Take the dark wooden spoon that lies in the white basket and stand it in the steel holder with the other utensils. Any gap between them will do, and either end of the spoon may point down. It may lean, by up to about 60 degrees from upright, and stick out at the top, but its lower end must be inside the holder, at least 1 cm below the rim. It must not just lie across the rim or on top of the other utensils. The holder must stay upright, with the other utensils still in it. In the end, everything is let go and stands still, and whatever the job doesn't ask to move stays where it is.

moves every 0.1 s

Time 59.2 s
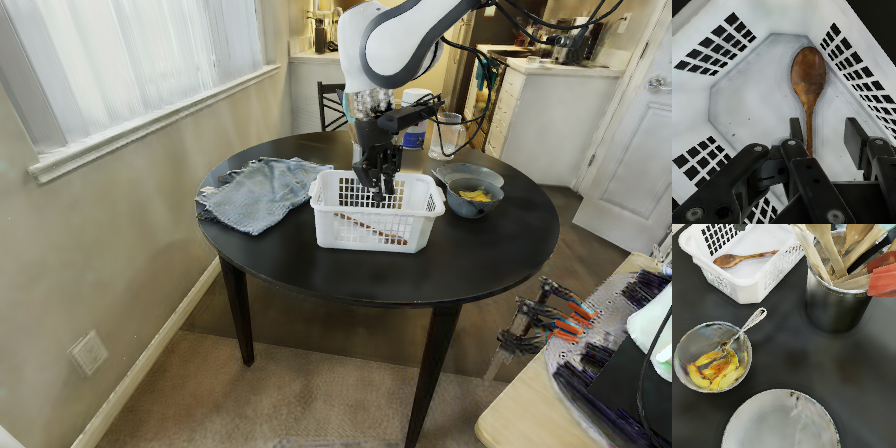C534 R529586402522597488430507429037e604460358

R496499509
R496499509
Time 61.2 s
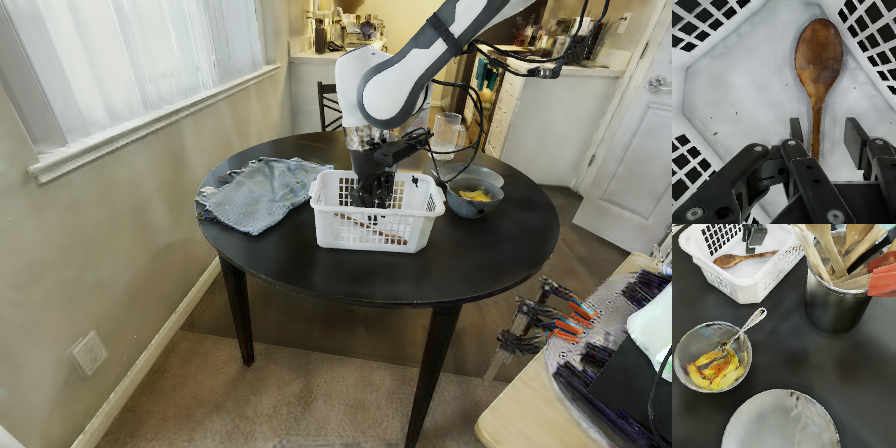C534 R527603405521597488433505426037e599468365

R501517499
R501514499502502499500
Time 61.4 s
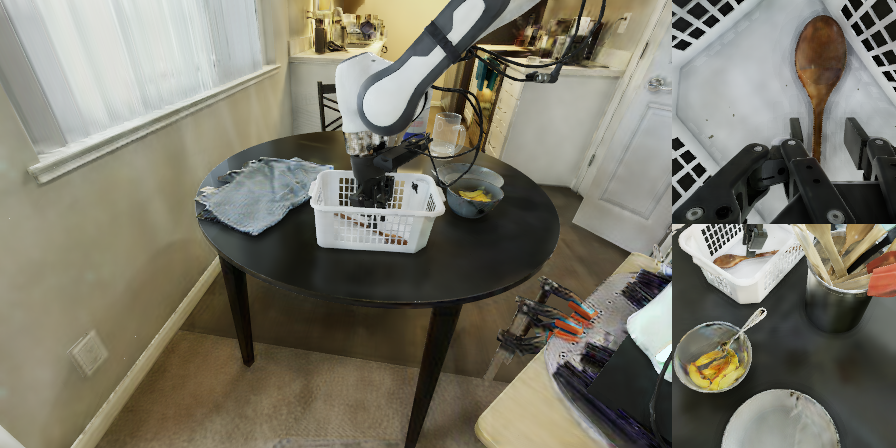C534 R527606405521597488434505425037e598469366

R501512499502502499500
R500511499502503499500
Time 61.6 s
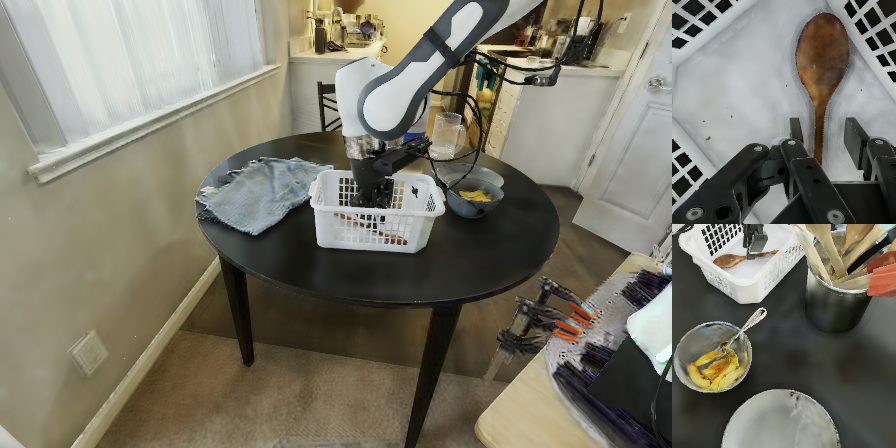C534 R527608405521597488434505425037e597470367

R500509499502503499500
R500509499502503499500
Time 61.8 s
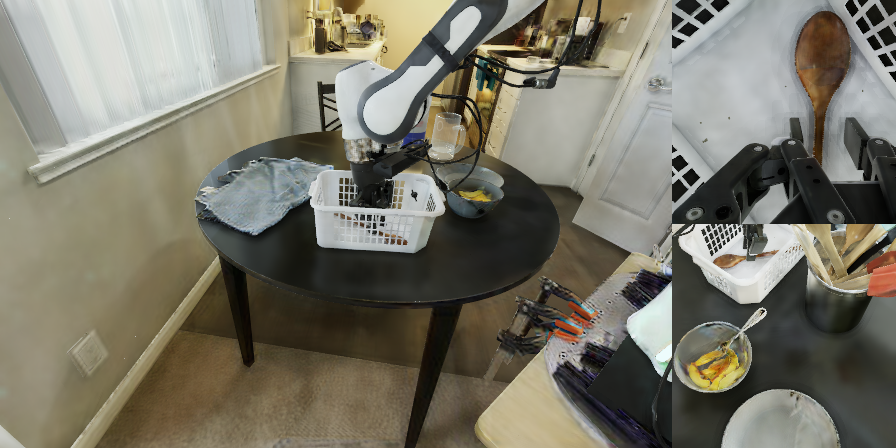C534 R527609405521597488434505425037e597470367

R500509500502503499500
R500507500502503499500
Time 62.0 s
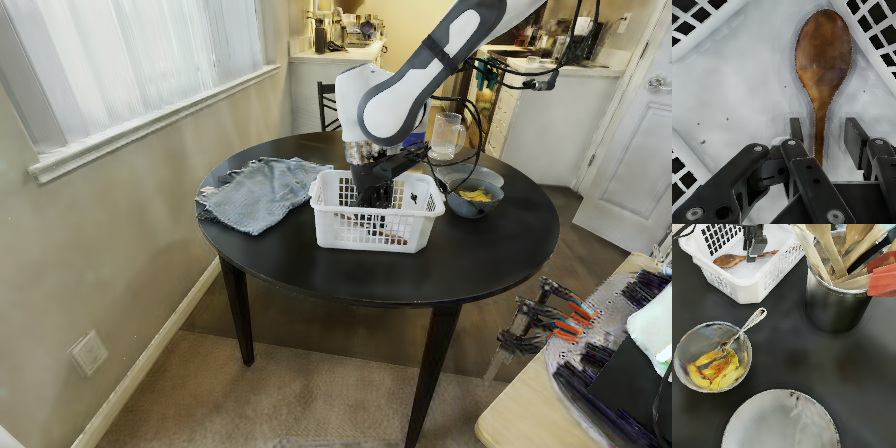C534 R527610404521597488434505425037e596471368

R500505500502503499500
R500502500502503499500
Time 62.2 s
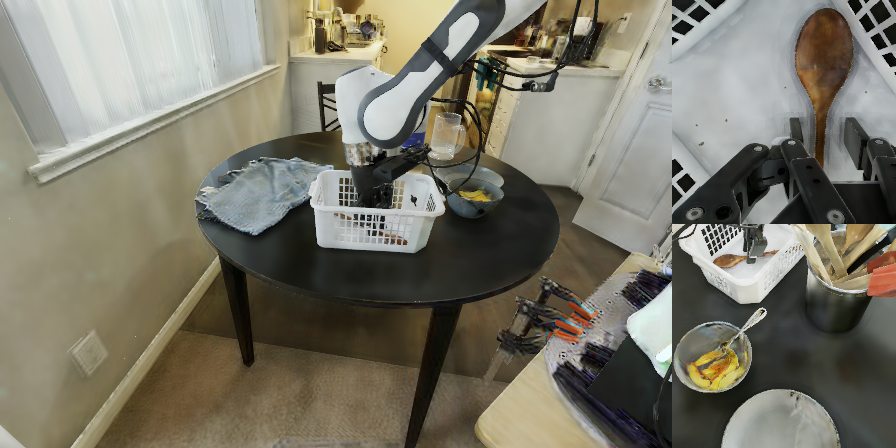C534 R527611404521597489434506425037e596471368

R500501500502503499500
hold
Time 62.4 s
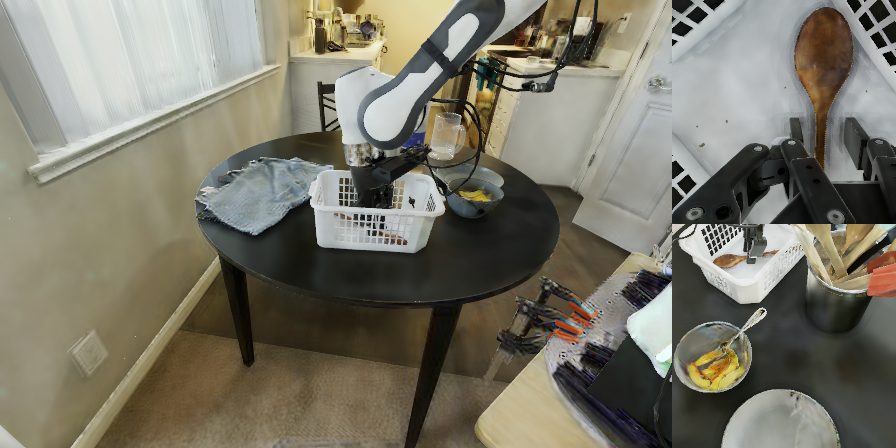C534 R527611404521597489433506426037e596471368

hold
hold
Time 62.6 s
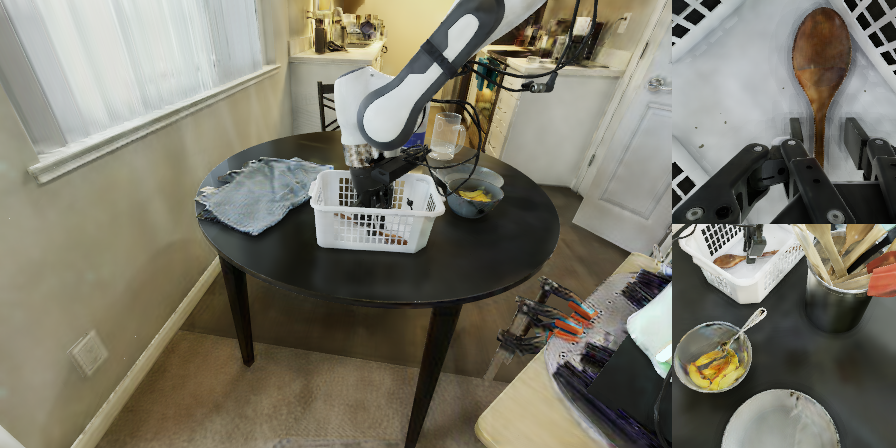C534 R527611404521597490432507427037e595471367

hold
R501499501500500500463
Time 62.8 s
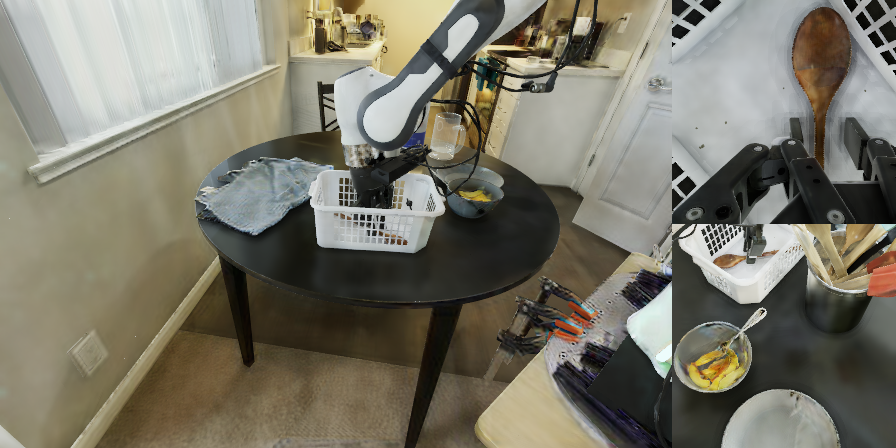C534 R527611404522597490432507427037e595471367

R501499500500500500463
R500499500499500500466
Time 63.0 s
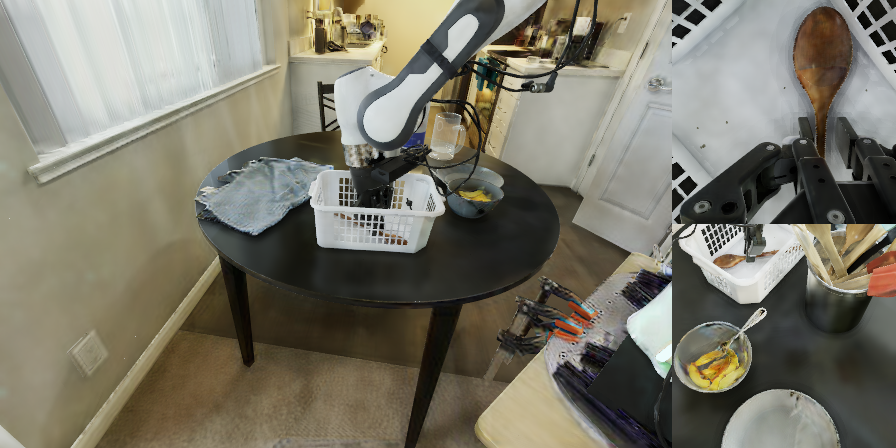C534 R527611405522597490432507427020e595472367

R500499499499500500476
R500499499499500500485
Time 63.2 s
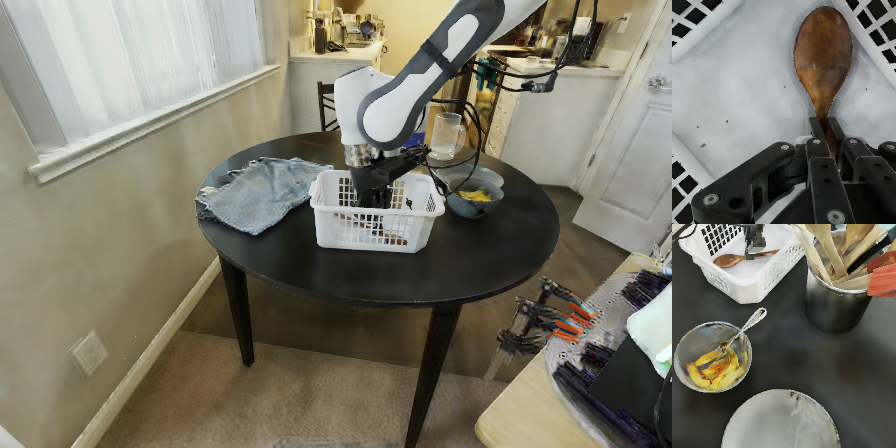C534 R527611405521597490432507427009e595472367

R501500499499500500491
R501500499499500500491
R501500499499500500491
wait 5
R500500498
R500500498
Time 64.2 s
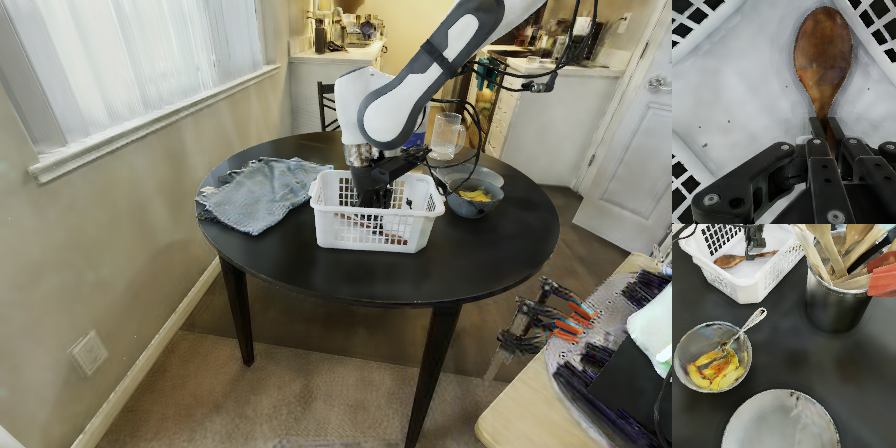C534 R527611405521597490432507427009e595472367

R500500498
R500500498
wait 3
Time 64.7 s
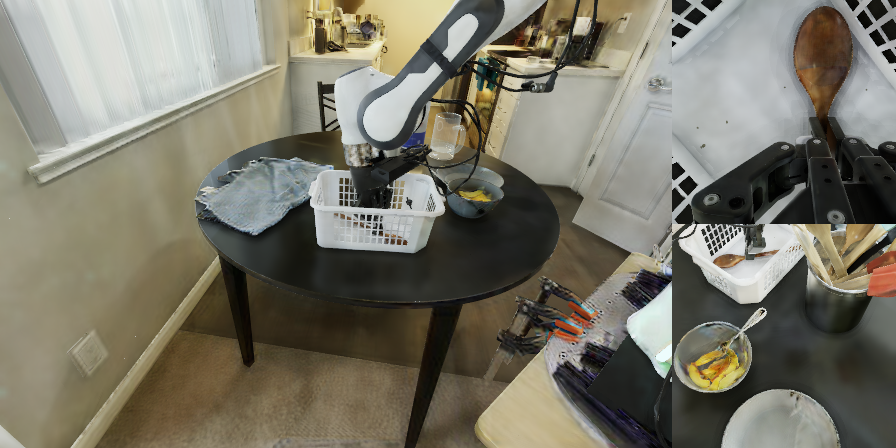C534 R527611405521597489432507427009e595472368

hold
R501494499500498500491
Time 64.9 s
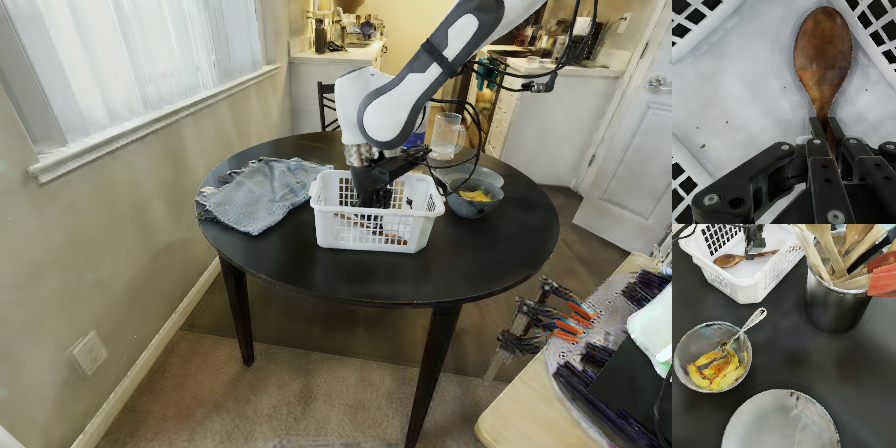C534 R527611405521597489432507427009e595472368

R502489500500496500491
R504472501500492500491
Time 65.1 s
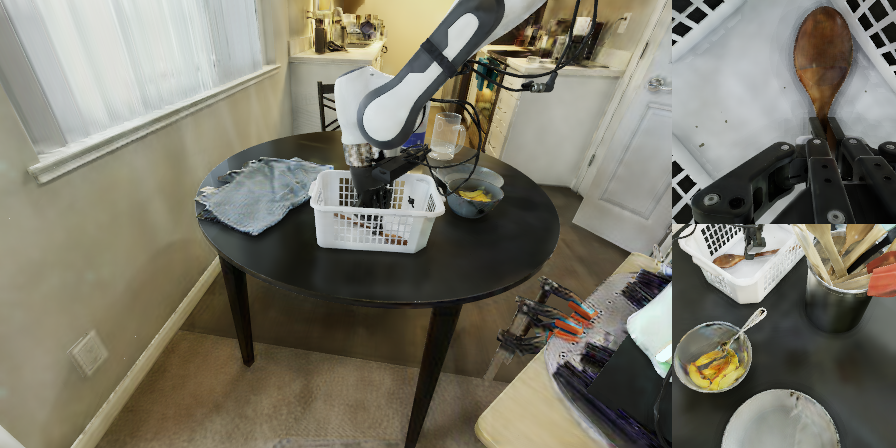C534 R527611404521597489434506426009e596471367

R506457502501488500491
R509437504502483500491
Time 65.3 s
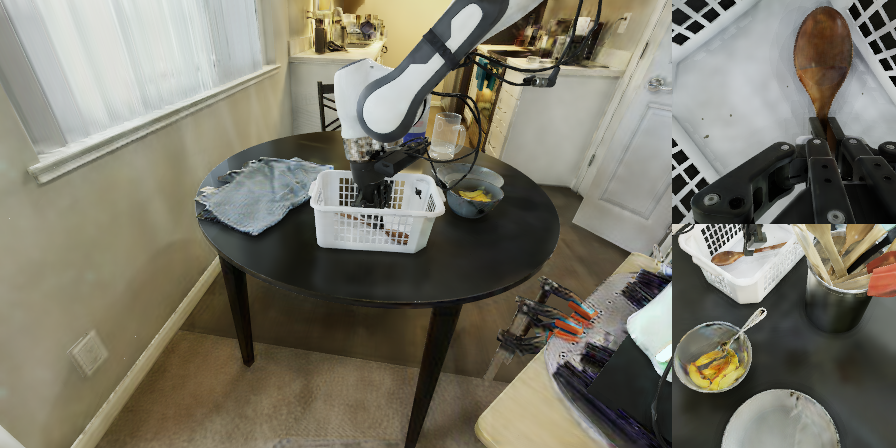C534 R527606404522597489438505421009e597469366

R512425504502480500491
R515418504501478499491
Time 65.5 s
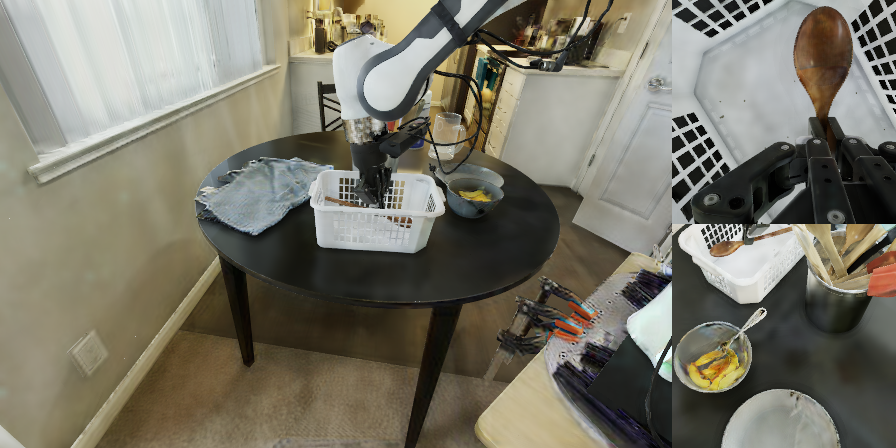C534 R527599405523597491444505417009e600466364

R518417503501478498491
R519419504499478496491
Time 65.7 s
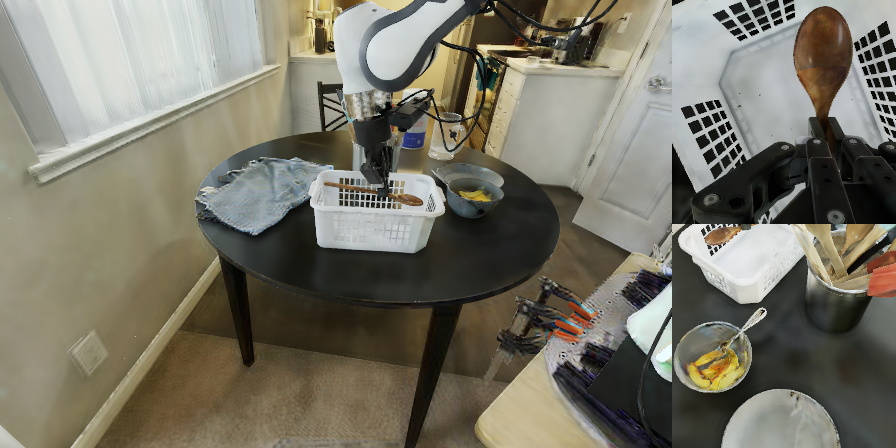C534 R530583406525597494457505410008e605460358

R518422506497478494491
R514424512495478491491
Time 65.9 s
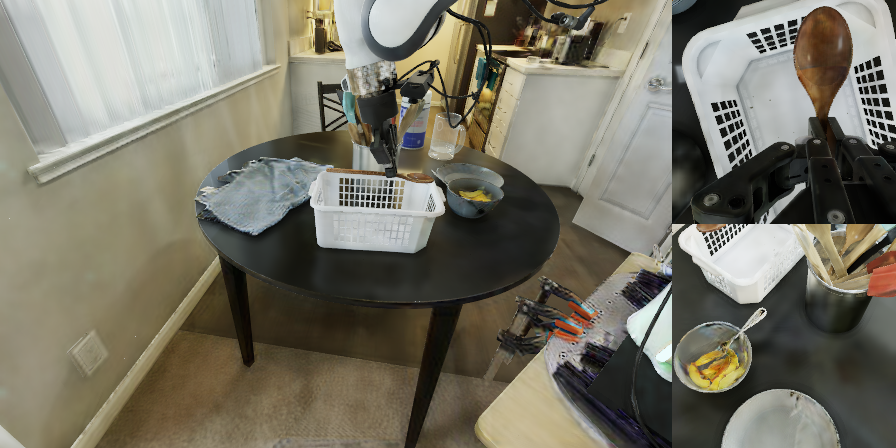C534 R533572406530595495468505405008e608457355

R510426517494479489491
R506429527495479488491
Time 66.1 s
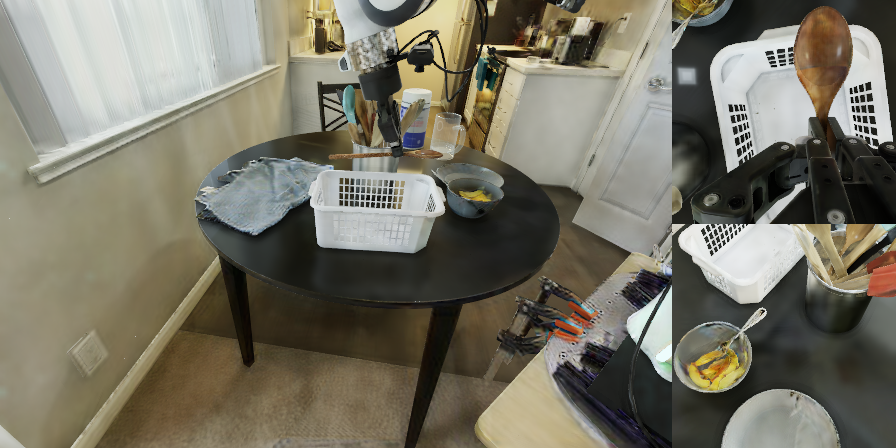C534 R534563407534594494476502403008e608456353

R504432536496479487491
R502438546497478487491
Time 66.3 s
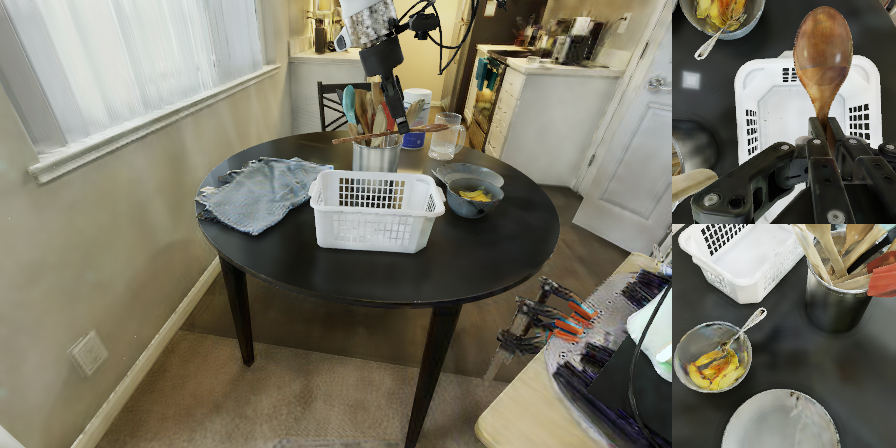C534 R537549411542591495490499400008e608457354

R499444553497478486491
R496454562498479485491
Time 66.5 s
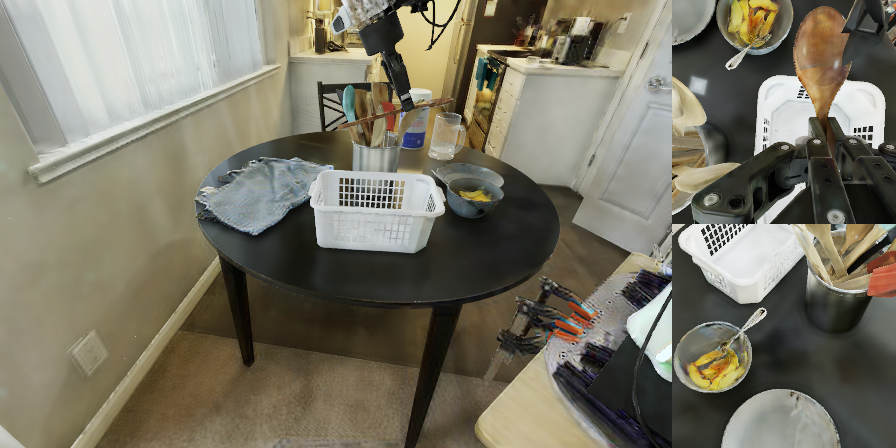C534 R539540418548587498502497400008e605459357

R493461567499479485491
R491472566500482487491
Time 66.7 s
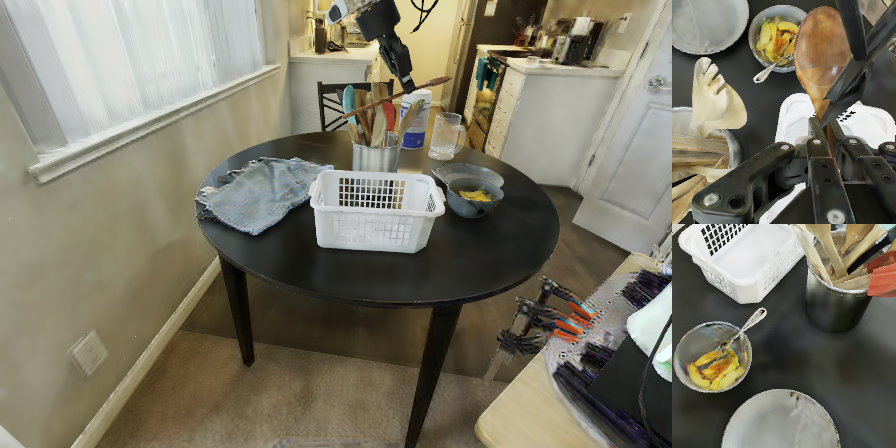C534 R540534427555584503513495401008e601463361

R490480563501484488491
R491485558502486489491
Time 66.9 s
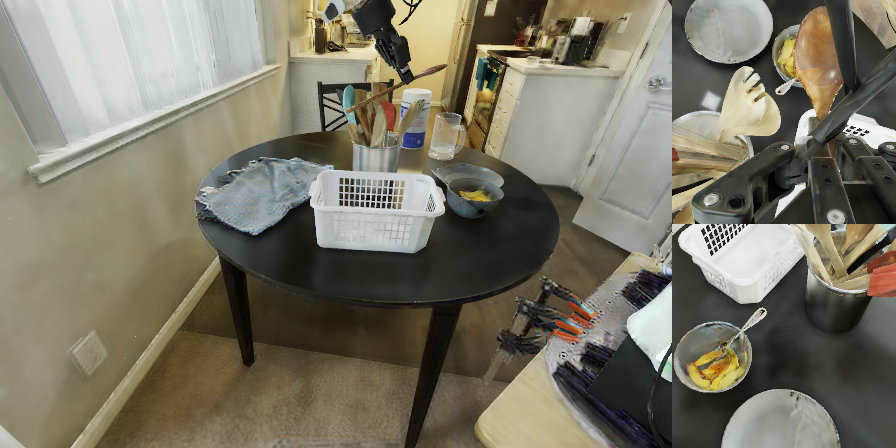C534 R540532433558581505519493402008e598467364

R492489557503486490491
R493491556504486490491
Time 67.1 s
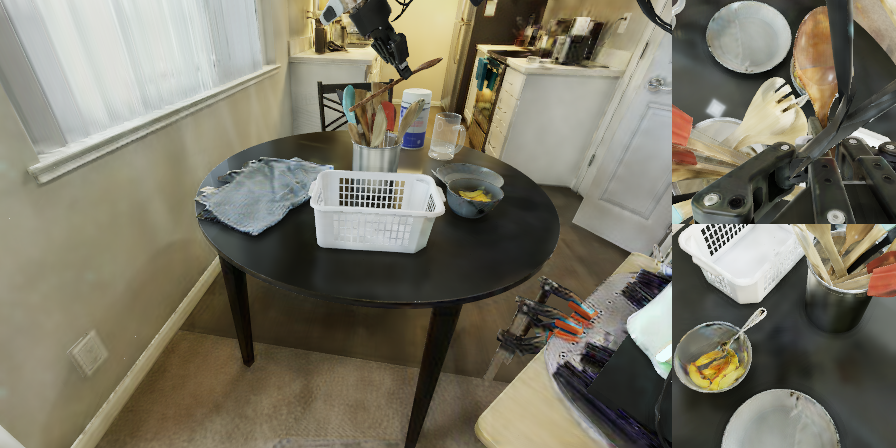C534 R541531441562578509526491404008e594472367

R494492556504486490491
R495495556505486490491
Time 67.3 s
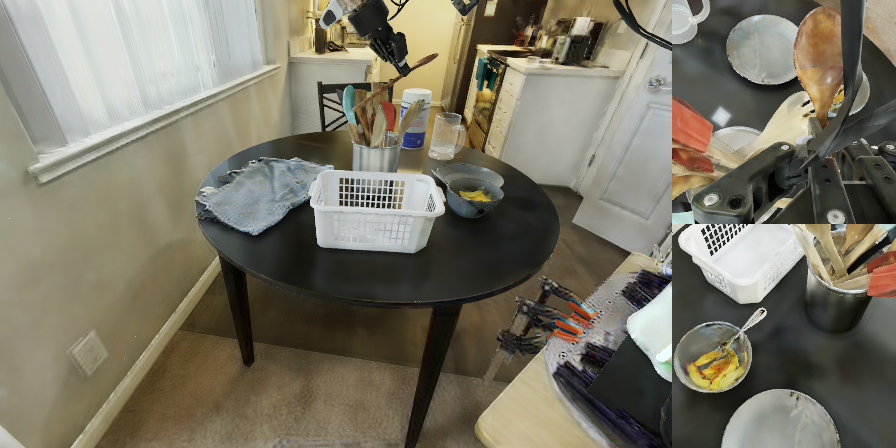C534 R541530448565575514533489406008e591476369

R496498555505486490491
R497500554506486490491
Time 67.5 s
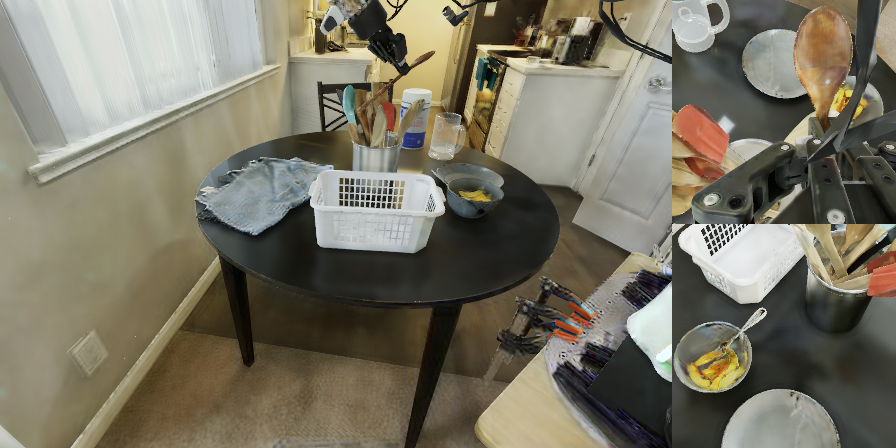C534 R542530455567571518539487409008e589481371

R498505554506485491491
R498508555507484491491
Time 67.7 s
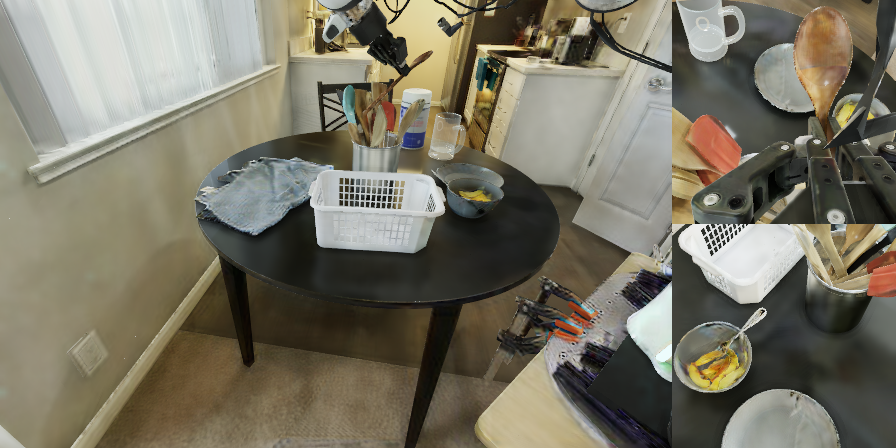C534 R544532464570567524545485412008e587485373

R499510553508483492491
R501516549509482491491
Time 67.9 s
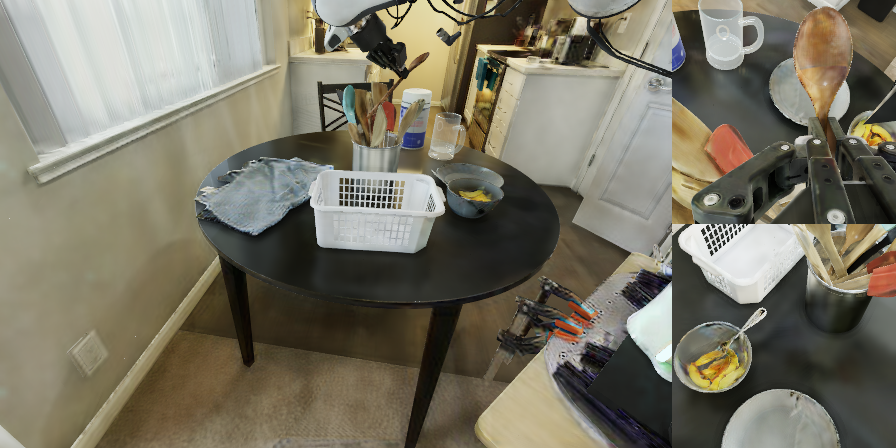C534 R545535471571564530550484415008e587486374

R504520542509482491491
R505521535508483491491
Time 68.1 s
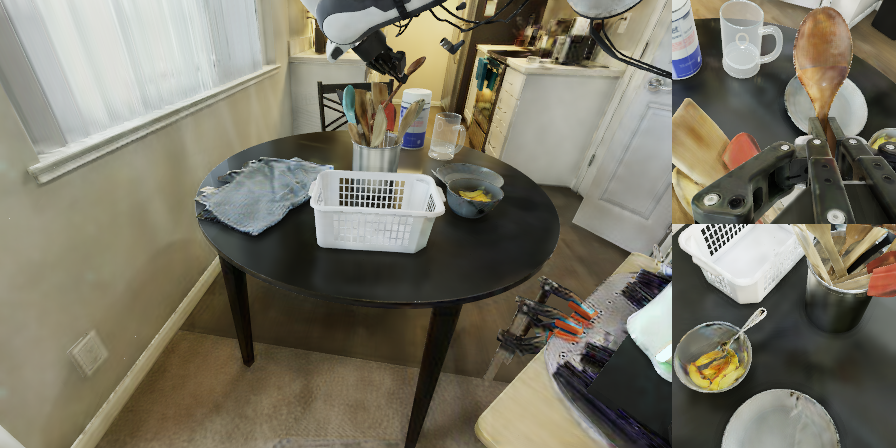C534 R546540476571560536555484418008e588486375

R504513525507487493491
R503509517506488494491
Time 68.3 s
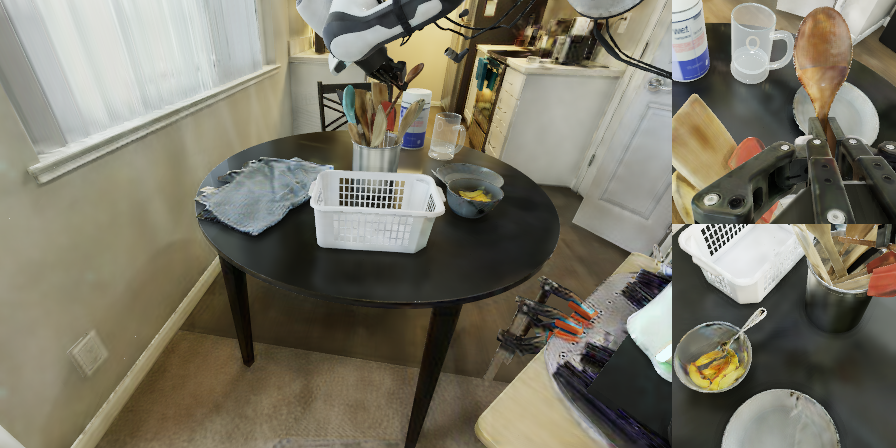C534 R548544480572557540558482421008e589486376

R501505512506489496491
R499504509507489496491
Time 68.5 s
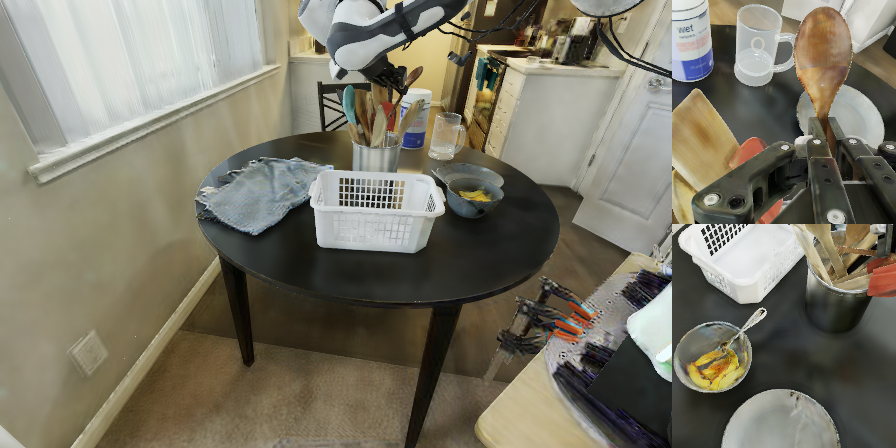C534 R548546481572556542560481422008e589486376

R499503508507489497491
R499502507507490498491
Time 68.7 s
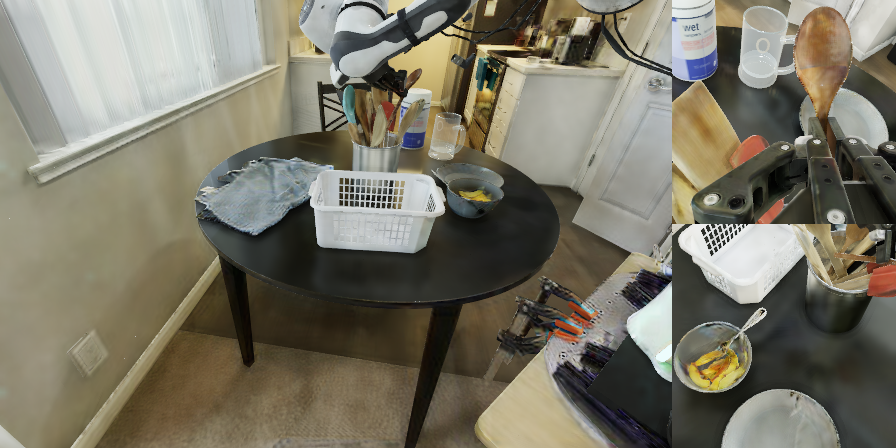C534 R549548481571553546563480425008e590485376

R499501506507492499491
R499500504507493499491
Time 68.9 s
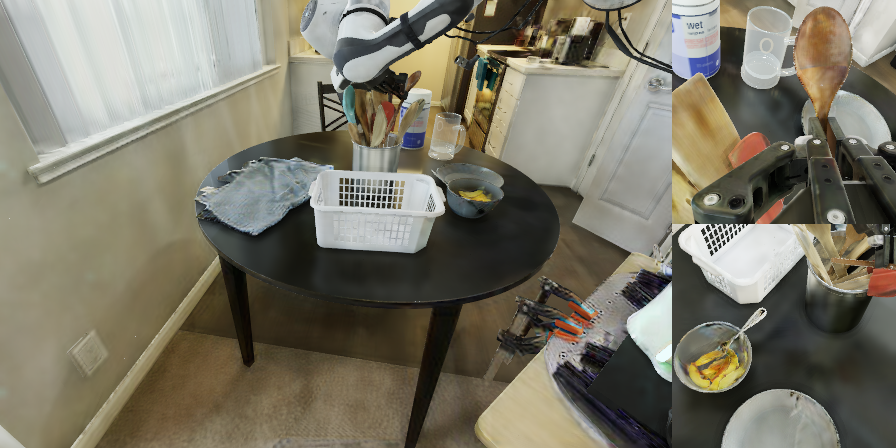C534 R549550482571552547564479427008e590484376

R498500503507493500491
R496501502507493500491
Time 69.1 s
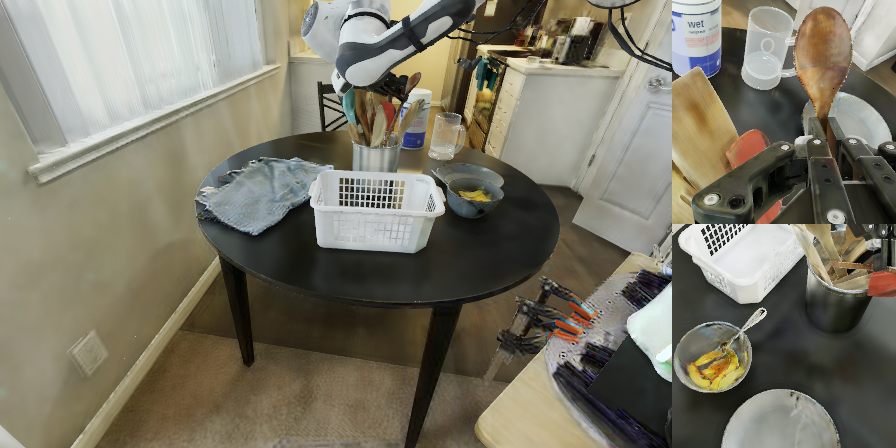C534 R549551481571551549565478428008e590483375

R496500503507494501491
R496497503507495501491
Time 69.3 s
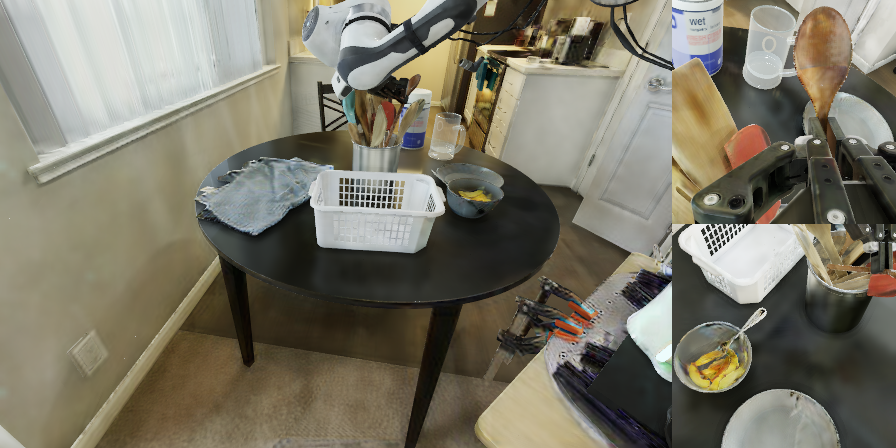C534 R549552481571551550566478428008e591483375

R496494504507496502491
R495492505507496502491
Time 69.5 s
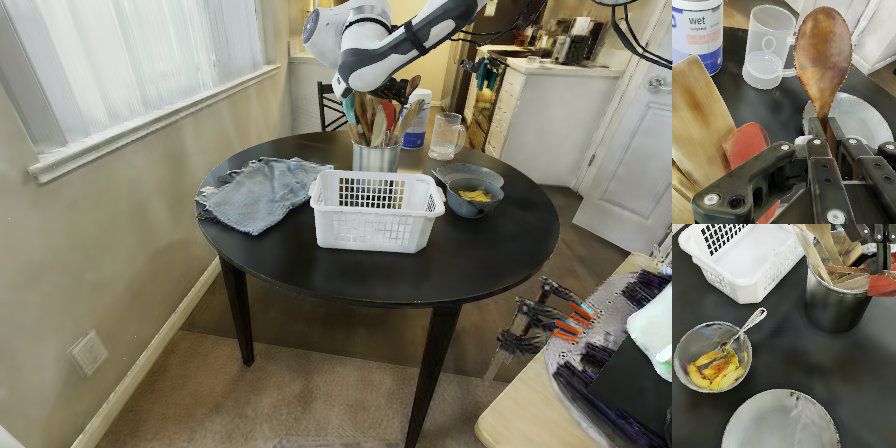C534 R550552481571550550566478428008e591483375

R495492505507496502491
R495492505506496502491
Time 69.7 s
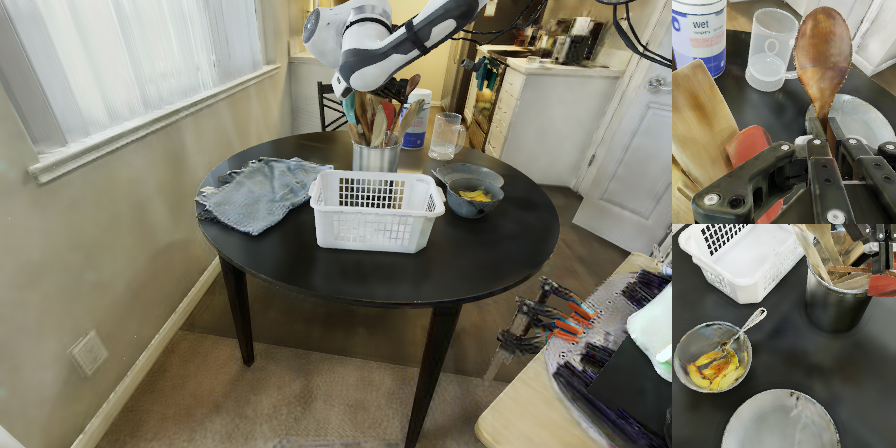C534 R549552482570550552567480429008e591482375

R496494503505497501491
R497496501503498501491
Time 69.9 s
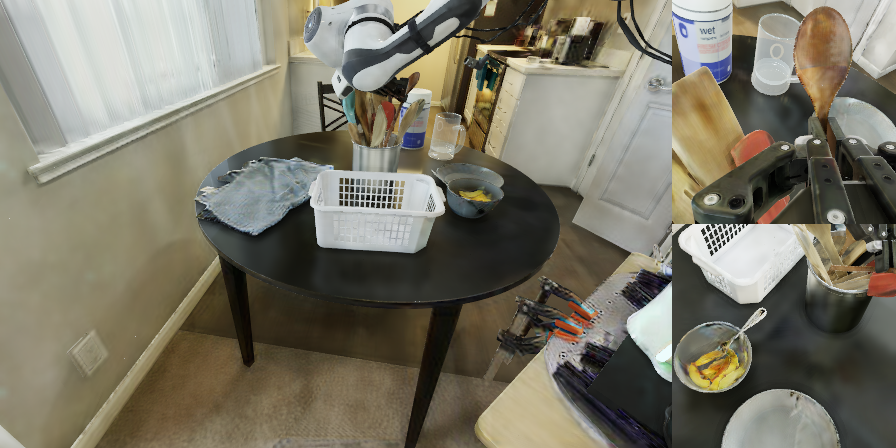C534 R549551482568549554568482429008e591481374

R498498499
hold
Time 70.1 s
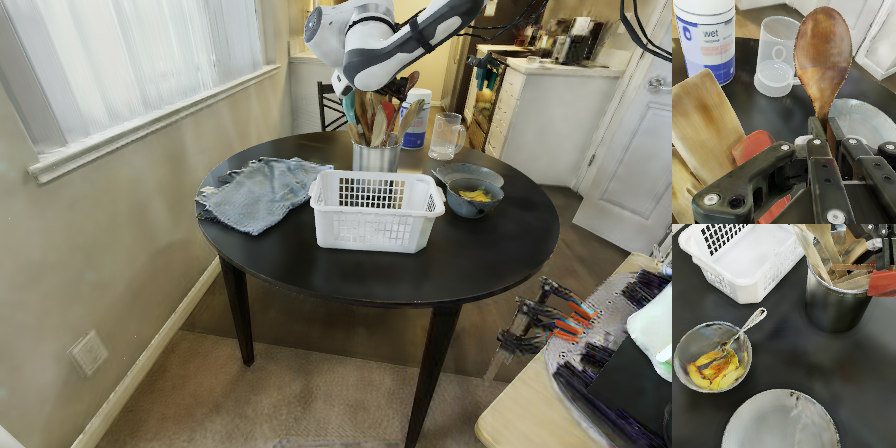C534 R549550482568549555569483430008e592480374

hold
hold
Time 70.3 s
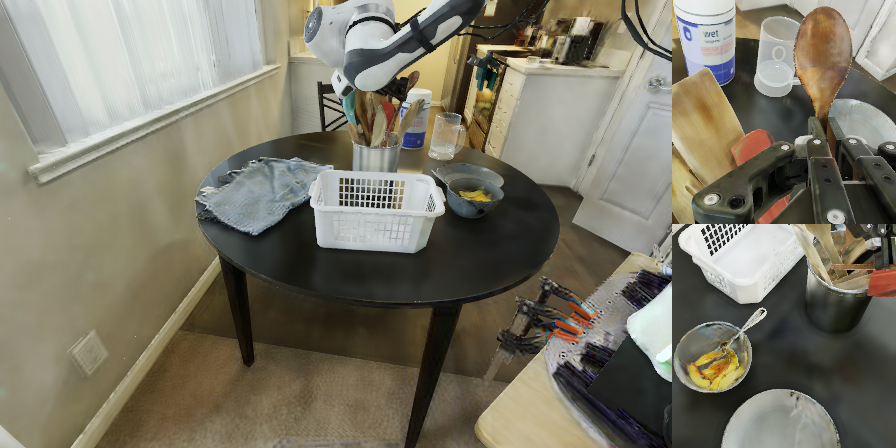C534 R549550482568549555569483430008e592480373

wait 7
R498502498498502499491
R497503494497503498491
R493510488494505497491
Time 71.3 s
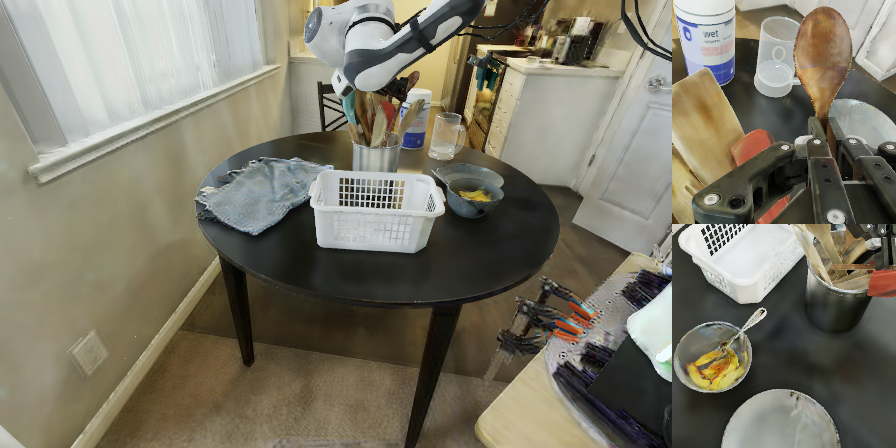C534 R549550482568549555569483430008e592480373

R490517482492507496491
R488525482492507497491
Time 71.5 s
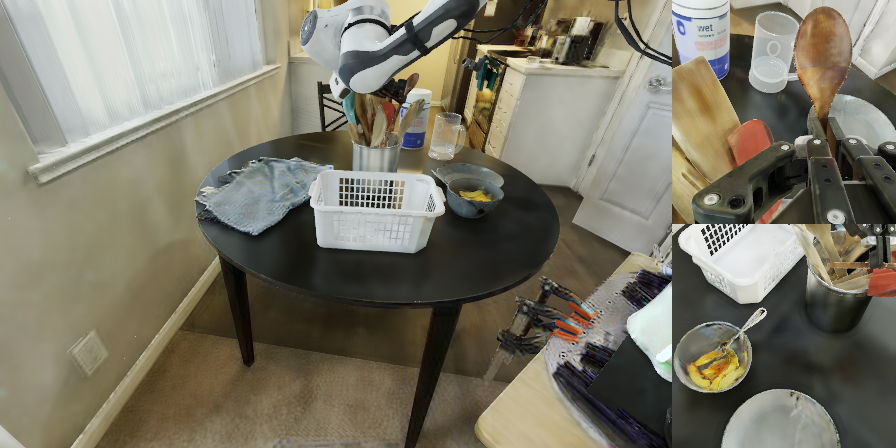C534 R547552479570549552567481428008e590482373

R487527485494505498491
R489526489495504498491
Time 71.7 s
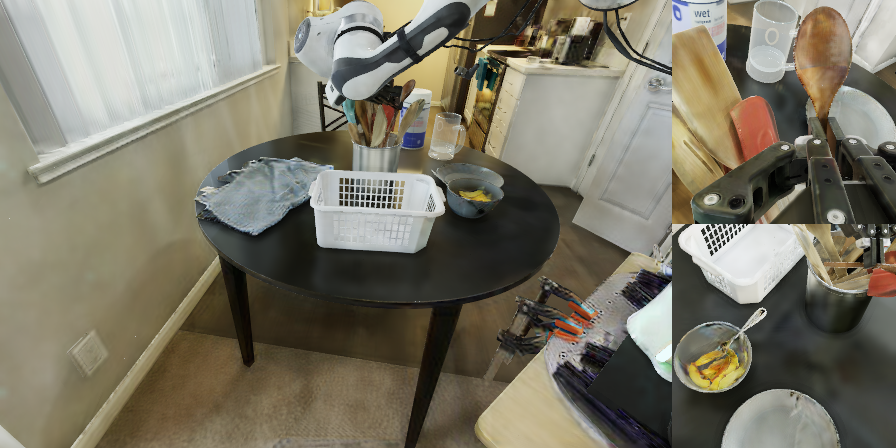C534 R546555478571549551566479428008e588484374

R493519492496504499491
R495515492497504500491
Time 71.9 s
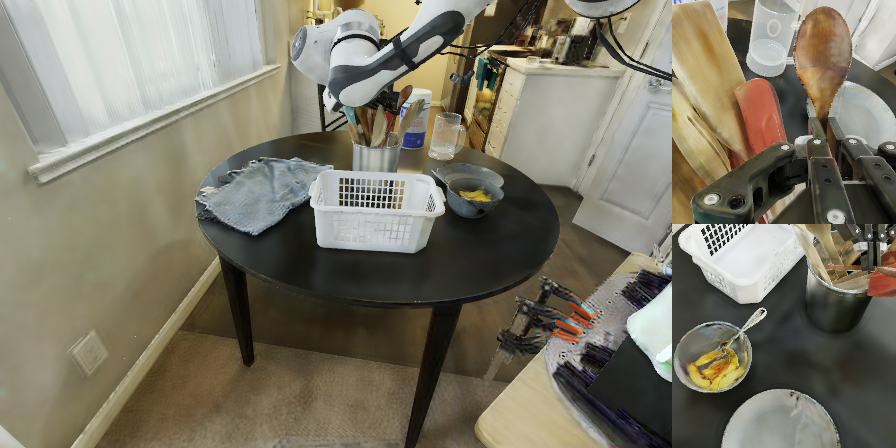C534 R544559477571549551566478429008e586487374

R496513493497504500491
R497511492497504500491
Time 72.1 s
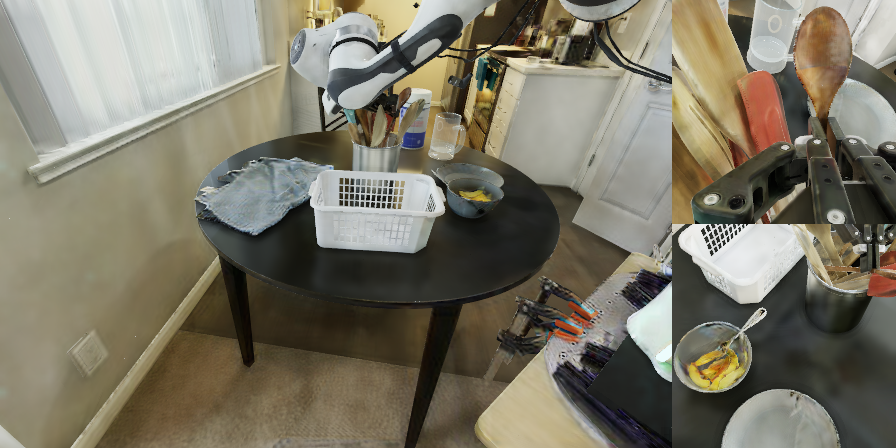C534 R544560477571549551566477429008e586488374

R496512492498504500491
R496511492498504500491
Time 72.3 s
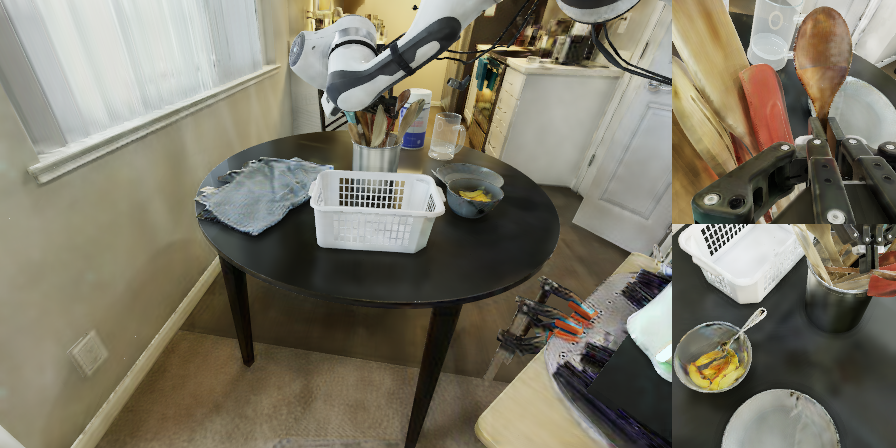C534 R543561476571549551566477429008e585488375

R496511492498504500491
R497511492498504500492
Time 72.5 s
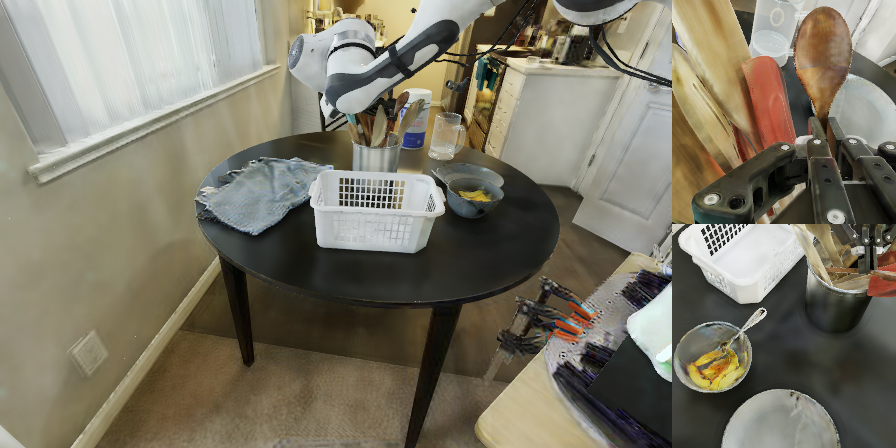C534 R542563476571549551567477429008e585489375

R498508493498504500491
R499506493499505500491
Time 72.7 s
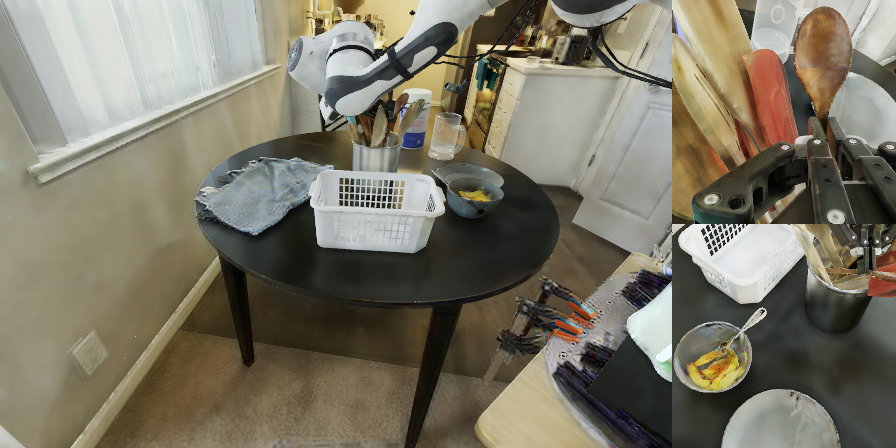C534 R542564476571549551567477429008e585490375

R500504494499505501491
R500503494499505501491
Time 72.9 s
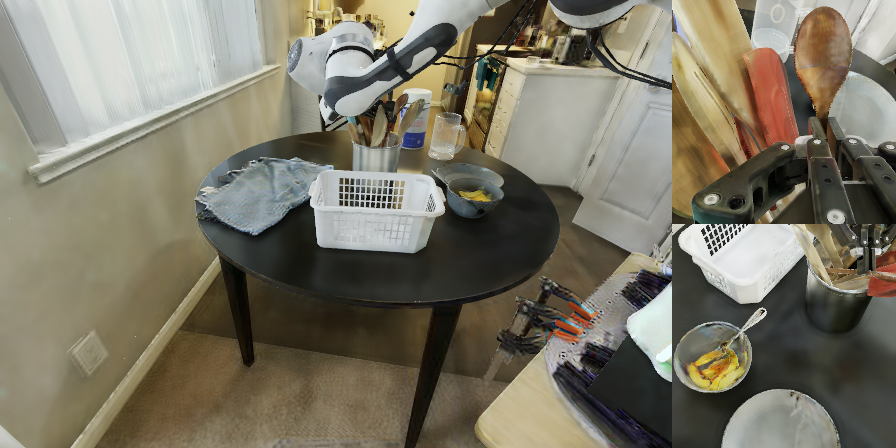C534 R542564476571549551566477429008e584490375

R501503494498504500491
R501503494498504500491
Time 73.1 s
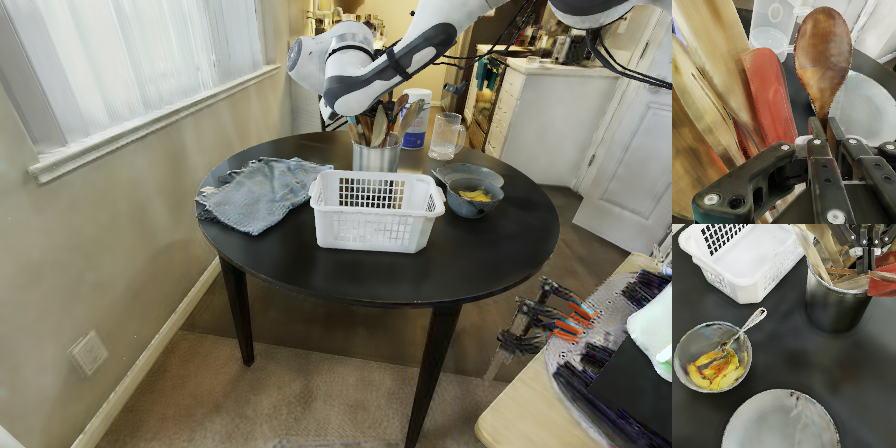C534 R542564475571549550566477428008e584490375

R500503495498503500491
R499503497
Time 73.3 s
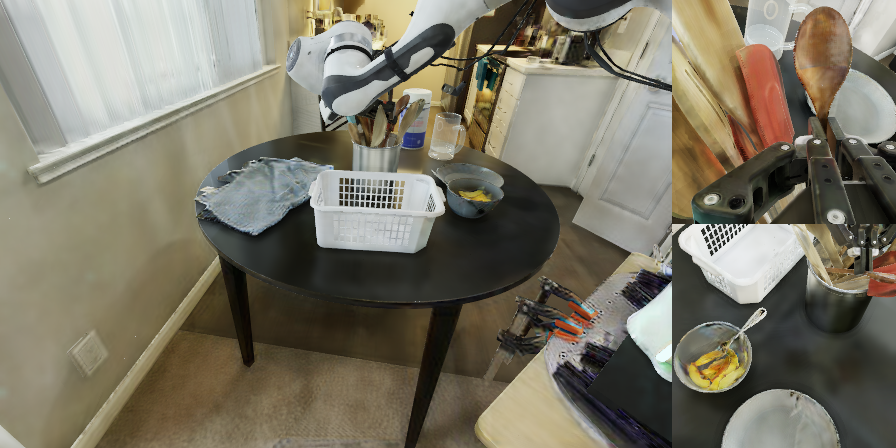C534 R542564475572549548564477427008e584491375

R499502498
hold
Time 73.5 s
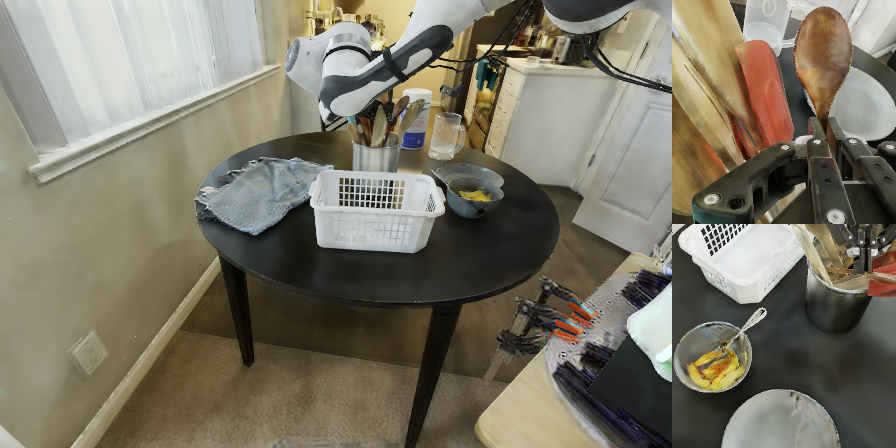C534 R542565474573550547564476427008e584492375

hold
hold
